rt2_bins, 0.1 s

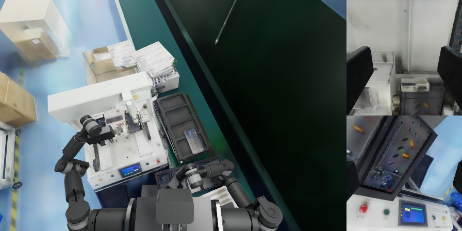R 162 11 167, -18 28 -94, -74 60 32, 86. L 420 436 198, -5 -1 -100, -34 94 1, 57. Camera 60 12 1284, 46 -1 -89, 0 -100 1

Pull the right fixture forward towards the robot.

0 128 128 128 128 128 128 0 136 110 123 130 124 129 88
